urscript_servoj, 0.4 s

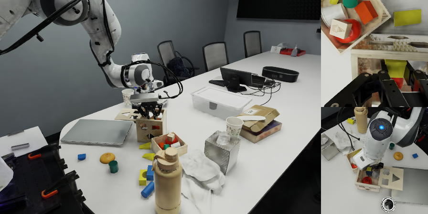R joints 0 50 7 -98 -29 149 -13, 665 73 123, 8 -13 -99, -64 75 -15, 29. Camera 126 -650 646, 57 69 -44, 77 -64 -1
servoj([-0.0007, 0.8669, 0.1308, -1.7100, -0.5010, 2.5992, -0.2248])
rq_move(170)

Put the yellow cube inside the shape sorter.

servoj([0.0325, 0.9181, 0.0999, -1.6786, -0.5240, 2.6468, -0.1866])
rq_move(254)
